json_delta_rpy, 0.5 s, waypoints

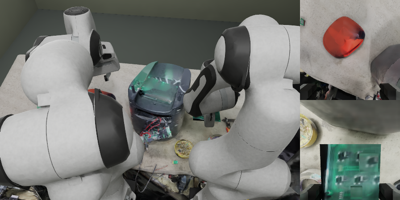R 354 -156 108, 0 -8 -100, 100 6 0, 69. L 304 288 303, -1 -1 -100, 44 -90 0, 78. Camera -315 5 971, 64 8 -77, 12 -99 0

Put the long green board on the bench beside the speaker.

{"right": {"position": {"x": 10.9, "y": -0.4, "z": -70.5}, "rotation": {"roll": 0.0, "pitch": -0.3, "yaw": -5.1}, "grip": 0.83}, "left": {"position": {"x": 0.0, "y": -0.1, "z": 0.0}}}
